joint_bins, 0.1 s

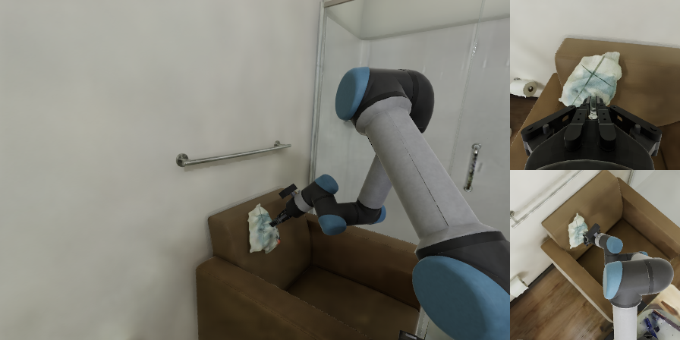R joints -220 -43 111 -195 -61 -37, 673 -227 10, 71 4 -70, 10 -99 4, 10. Camera 150 542 448, 62 -75 -23, -77 -64 2

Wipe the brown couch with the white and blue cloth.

130 131 125 127 125 130 0
